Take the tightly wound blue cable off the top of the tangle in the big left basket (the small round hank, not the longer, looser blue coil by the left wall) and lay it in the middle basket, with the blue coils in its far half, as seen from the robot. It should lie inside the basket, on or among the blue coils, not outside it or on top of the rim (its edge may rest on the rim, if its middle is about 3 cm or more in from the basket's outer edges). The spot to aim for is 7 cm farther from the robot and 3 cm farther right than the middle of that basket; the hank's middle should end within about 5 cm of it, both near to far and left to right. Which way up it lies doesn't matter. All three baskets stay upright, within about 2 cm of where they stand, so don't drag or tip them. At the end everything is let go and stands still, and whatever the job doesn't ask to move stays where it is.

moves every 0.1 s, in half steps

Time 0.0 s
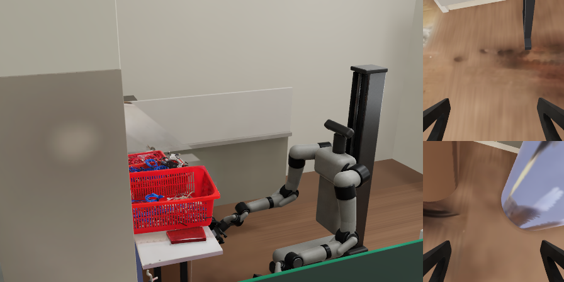C520 R491826760425564484460475588089e604774797 L547826629436564457462522590089e651775686

R507456503498500499500 L503454508503506499500 B500500499
R514412504494500498500 L503404519504512500500
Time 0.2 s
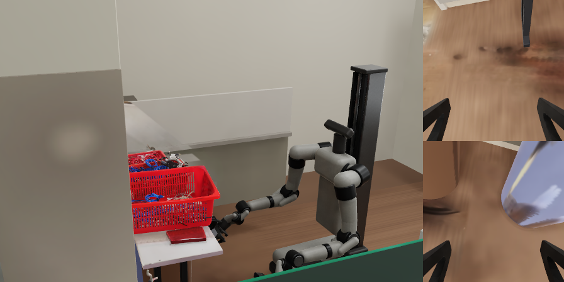C520 R493822760426566484459476588089e605774798 L548821630436566460464521591089e653775684

R511386505494500500500 L499376519503514503500
R511390509494500498500 L502382516504514502500
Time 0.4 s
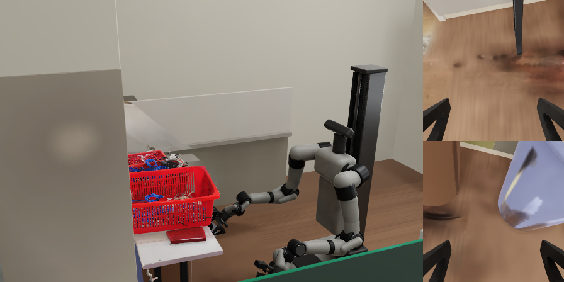C520 R493809762426565484460477589089e605774801 L548808632434565464468520593089e656774681

R517396505493500497500 L506388516504514500500
R516396504493500497500 L504384517503514499500
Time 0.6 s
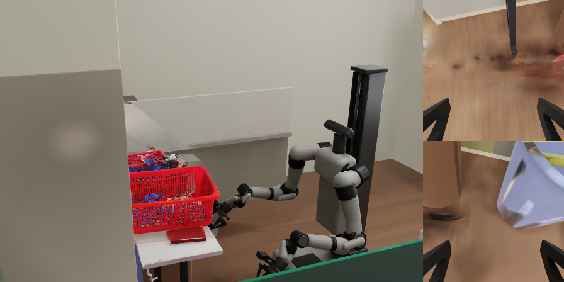C520 R495799763427566483460480590089e605773802 L550798634433567468473518595089e657772678

R516394504494500498500 L501378518502514501500
R514390502494498500500 L501378518504516502500
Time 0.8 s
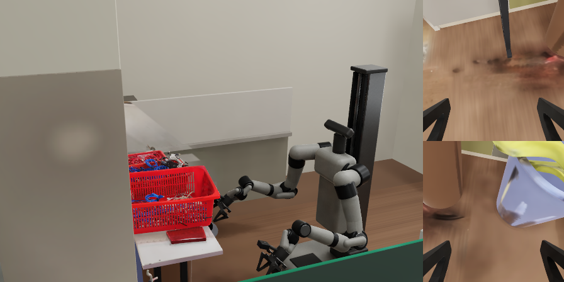C520 R497792764428567483461481590089e604773803 L550789636432568471476517596089e657770675

R513386499492498499500 L504380517504514502500
R514388502493500497500 L503380519504514502500
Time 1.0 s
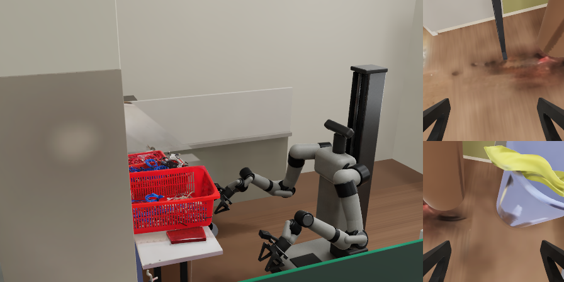C520 R498778765429568482461483590089e600770803 L551775638431569477482515597089e655766670

R513386501494500500500 L500378522504516502500
R514384497491498501500 L501378518504514502500
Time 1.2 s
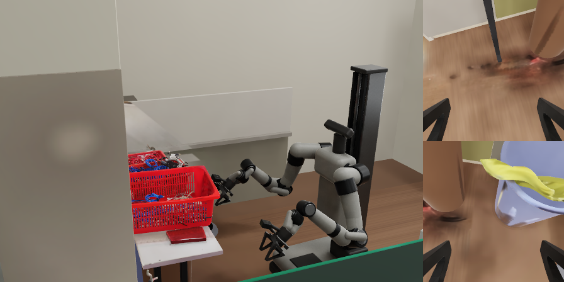C520 R500767765429568481461485591089e595767803 L551763640430569482487513598089e653761665

R517386496492498499500 L503376519504514502500
R511386511494494504500 L504376521502514501500
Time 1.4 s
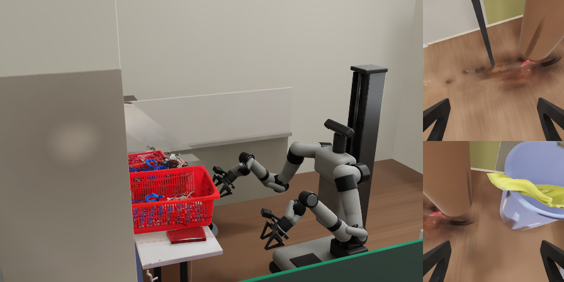C520 R501756765429566477460488591089e592762805 L552752644429569489493509599089e651754661

R506428511499502497500 L505418504498506499500
R508426506497498503500 L504412500498506499500
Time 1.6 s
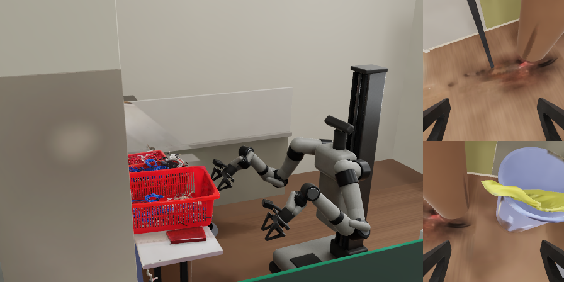C520 R501750767428566478461488591089e591756807 L552744644429569489496511599089e652746658

R513450495497498497500 L505446504
R510466496500502494500 L499462502
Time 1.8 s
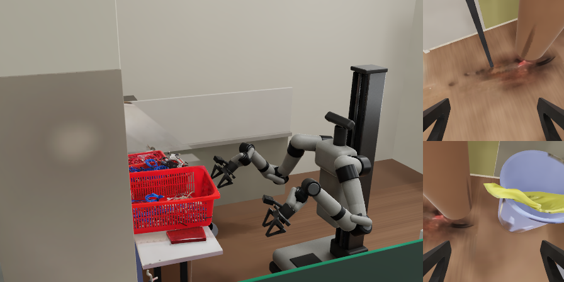C520 R502745767428566477460488591089e592752807 L552740644429570490497510599089e653740657

R511442500496498498500 L501438509502506501500
R514448497498500495500 L504446510503506499500e523418481
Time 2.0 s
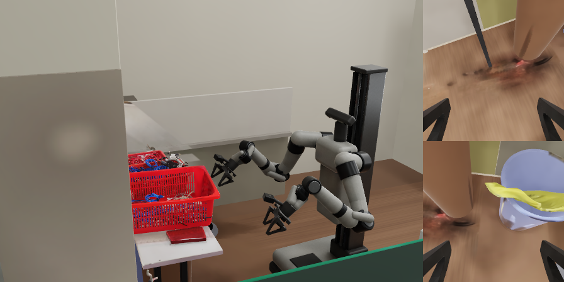C520 R503742767429567476460490591089e593748807 L553737645429570493499509600089e655735657

R509426504495496502500 L501414513502508501500e516400472
R512444498496498498500 L503436497
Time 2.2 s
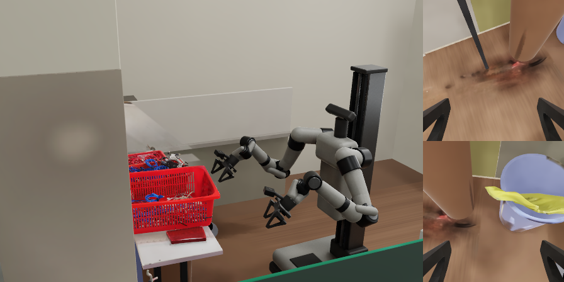C520 R503737767429566475460491591089e594743807 L553730646429570495501508600089e657727654

R510464498500504494500 L500462500
R512446498496498498500 L503438508502506501500
